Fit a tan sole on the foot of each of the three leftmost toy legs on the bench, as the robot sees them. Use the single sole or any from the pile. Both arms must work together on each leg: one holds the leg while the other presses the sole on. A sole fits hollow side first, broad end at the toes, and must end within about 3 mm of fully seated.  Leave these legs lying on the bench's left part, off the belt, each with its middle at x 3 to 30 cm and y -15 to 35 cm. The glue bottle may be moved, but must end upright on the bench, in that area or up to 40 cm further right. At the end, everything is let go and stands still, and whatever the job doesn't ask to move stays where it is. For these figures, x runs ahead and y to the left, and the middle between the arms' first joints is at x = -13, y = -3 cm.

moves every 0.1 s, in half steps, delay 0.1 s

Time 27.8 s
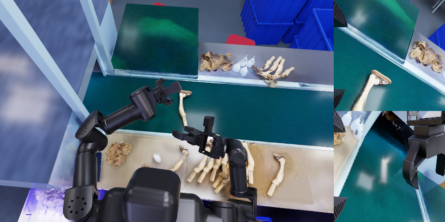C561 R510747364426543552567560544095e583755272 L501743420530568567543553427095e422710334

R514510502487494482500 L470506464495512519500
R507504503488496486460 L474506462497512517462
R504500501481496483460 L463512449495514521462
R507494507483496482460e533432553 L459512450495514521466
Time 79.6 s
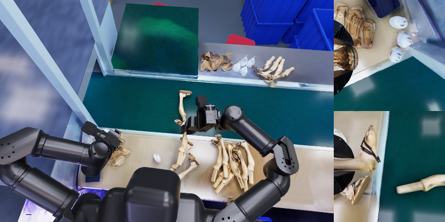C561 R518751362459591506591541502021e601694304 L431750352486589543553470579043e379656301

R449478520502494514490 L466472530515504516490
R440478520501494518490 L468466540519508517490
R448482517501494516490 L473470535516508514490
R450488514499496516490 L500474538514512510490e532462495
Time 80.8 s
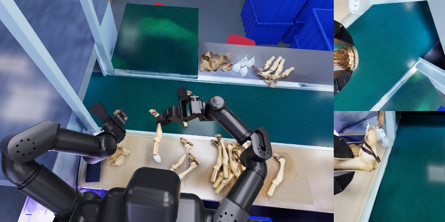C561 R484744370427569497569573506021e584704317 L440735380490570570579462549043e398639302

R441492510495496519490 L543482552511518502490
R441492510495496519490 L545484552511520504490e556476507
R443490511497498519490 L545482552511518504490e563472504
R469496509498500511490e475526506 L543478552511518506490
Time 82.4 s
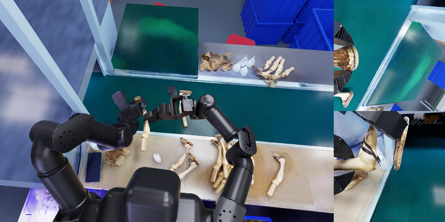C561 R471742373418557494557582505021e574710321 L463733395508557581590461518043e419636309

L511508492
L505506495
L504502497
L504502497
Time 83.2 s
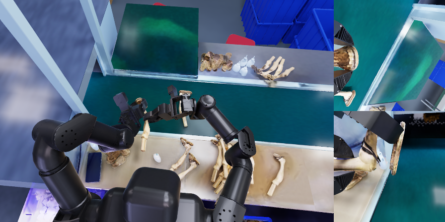C561 R471742372418557493557582504021e573712321 L464734394508558581591461518043e419637310

hold
L503496493505498493490
L504490487510496486490
L505498479506498489490
L506502475
L504502473
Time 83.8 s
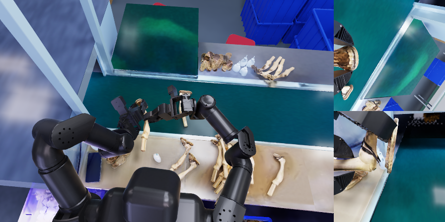C561 R471742372418557493557582504021e573712321 L465732391511553584588455517043e417639312

L503502471
L503504471498500500490
R501500504 L506506473
R501500504 L502506477
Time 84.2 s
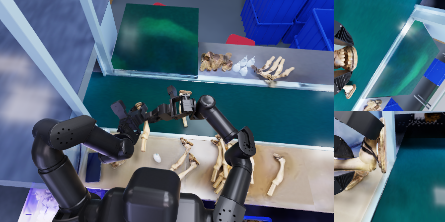C561 R471742372418557493557582505021e573712321 L465732386510553584587455518043e417639312

L501508482496500501490
R503500506 L503510479
R503500508 L504512477494500501490
R504500510 L504514475494500501490
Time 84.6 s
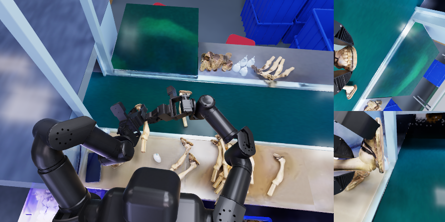C561 R470742371418556491556583506021e573712321 L464732385509553584587455519043e417639312

R504500512 L506516477
R504500514 L507516481494502501490
R506500515 L507516483494504501490
R507500517500506500490 L508514485494504501490
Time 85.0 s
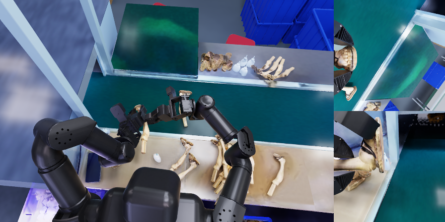C561 R470742370418556491556583506021e573712321 L464732384508553584587455521043e417639312

R505500517500506500490 L508514485494504501490
R505498517500506500490 L508514485496504501490e495506505
R507498519500506500490 L508514485e495506505
R507500519502506500490 L508514485496504501490
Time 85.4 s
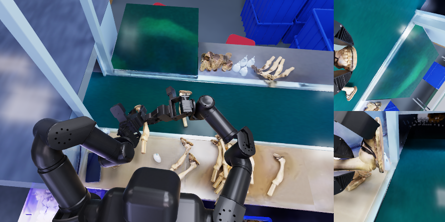C561 R470742370418556490556583506021e573712321 L464732384508553584587455520043e417640312

R505498517502506500490 L508514485494504501490
R507498517500506500490 L508514485494504501490
R507498519500506500490 L508514487494504501490
R505498519500506500490 L508514487
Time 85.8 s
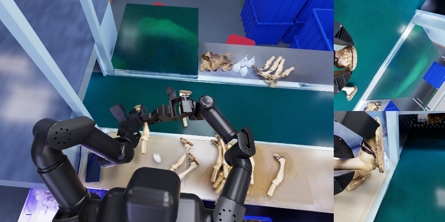C561 R470743370418556491556583506021e573712321 L464732384508553584587455520043e416640312

R505498519500506500490 L508514487
R505498519500506500490 L508514487
R507498519500506500490 L508514487
R507498519500506500490 L508508499498504500515
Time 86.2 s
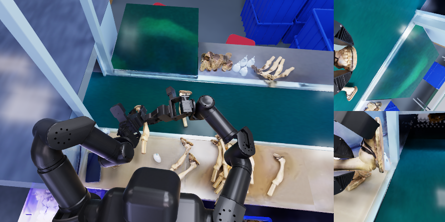C561 R470743370418556490556583506021e573712321 L464732384508553584587455521043e416640312

R507498519500506500490 L510504511500506500515
R505496517500506500490 L509502517500506498513
R500496500 L498492527504502497506
R497498496 L494482501
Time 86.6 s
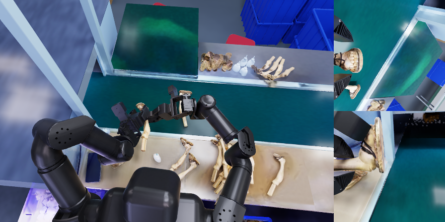C561 R471743373418556493556583504021e573712321 L466733386512553584587454517056e416639311

L492474473
R501522482500502486490 L485454472
R502548463502504473490 L477436483
R500544462502500477490e512518488 L477444496
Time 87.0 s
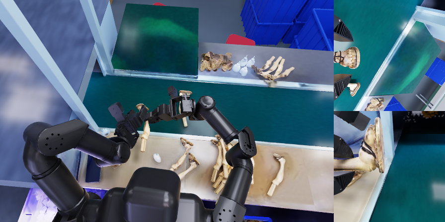C561 R471745371421562495562579503021e574712320 L464727382512554584587454517056e413636306

R499536466500498478490e499518496 L477450518
R496532472500502474490 L474452537e485474444
R492524473500500478490 L471448545e490478451
R490522475500500478490 L471448547
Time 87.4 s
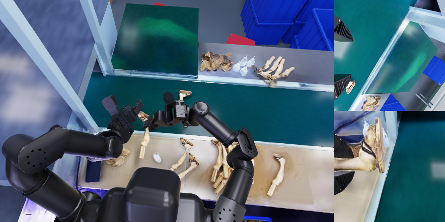C561 R471753365434575496575567503021e575714319 L460718385512554583587454517056e408630294

R491524479499502472490 L470450549
R489518480500500476490e471510509 L471452545
R489518480502498475490e469514507 L471454545
R490522477500502474490 L470452549
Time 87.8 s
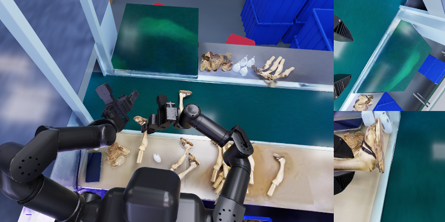C561 R470757362448586497586552502021e571713321 L455710393512553584587454517056e405628289

R488518478500500478490 L471454545
R494524473502500473490 L482472525e506494489
R497534468501502465490 L493490507e511494494
R495542458502500463490 L496496501
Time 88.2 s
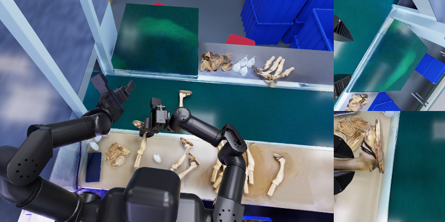C561 R469763356469595498595531500021e564713324 L451703400512553584587454517056e404628287

R498546460502500463490e456474517 L498498502
R499560468501500471490e465480512 L498498502
R503568481503500479490
R506576485501502484490
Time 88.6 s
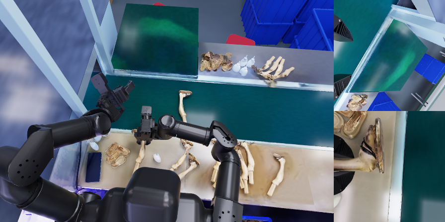C561 R468772351487599499599513500021e557711326 L451703400512553584587454517056e405627286

R502560489499500492490
R499544494e492498501
R502530502e496490503
R504520501
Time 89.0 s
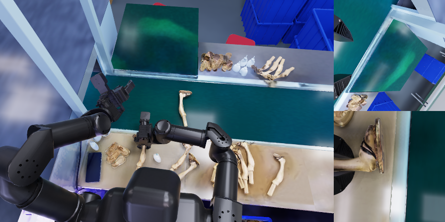C561 R468783349491600499600509500021e555713326 L451703400512553584587454517056e405627286

R502510500502500498514
R500504500502500498510
R502504500500500500508
R502504500
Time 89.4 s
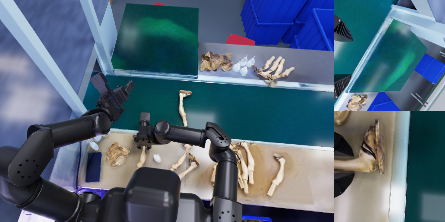C561 R468784349492600499600508500028e554712326 L451703400512553584587454517056e405627286

R502504500
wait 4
R502470500
R502442500
R499430504
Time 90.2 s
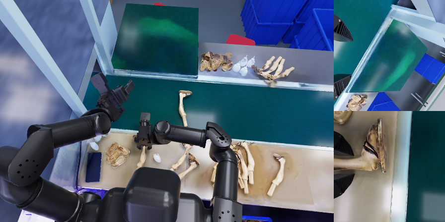C561 R469781349492600499600508500029e555711326 L451703400512553584587454517056e405627286

R498456502
R498464502
R500466502e501470506
R501464504e501468506
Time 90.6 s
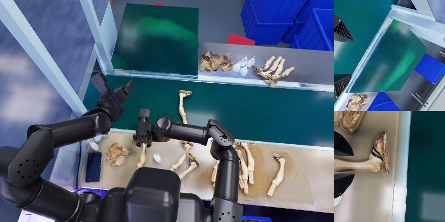C561 R468771349492600499600508500029e555707327 L451703400512553584587454517056e405627286

R503472504
R502478502
R500480502
R500480502
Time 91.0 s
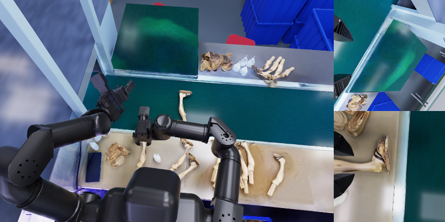C561 R469767349492600499600508500029e556703328 L451703400512553584587454517056e405627286

R500482500
R500482502
R502484502
R500490502e500484502
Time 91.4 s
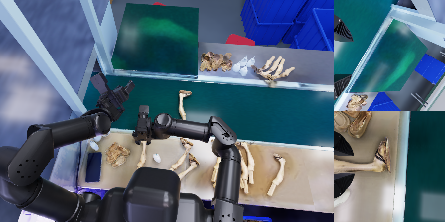C561 R469764349492600499600508500029e556702328 L451703400512553584587454517056e405627286

R500496500e500486502
hold
hold
hold
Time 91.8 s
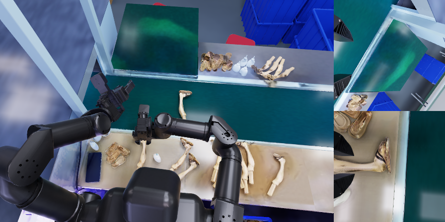C561 R469763349492600499600508500029e556700328 L451703400512553584587454517056e405627286

hold
hold
hold
hold
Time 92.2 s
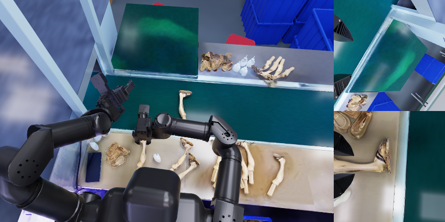C561 R469763349492600499600508500029e556700328 L451703400512553584587454517056e405627286

hold
hold
hold
hold
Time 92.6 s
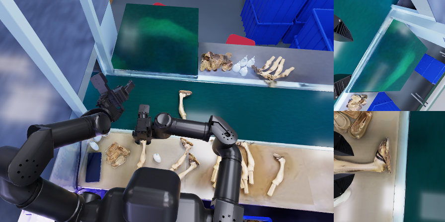C561 R469763349492600499600508500029e556700328 L451703400512553584587454517056e405627286

hold
hold
hold
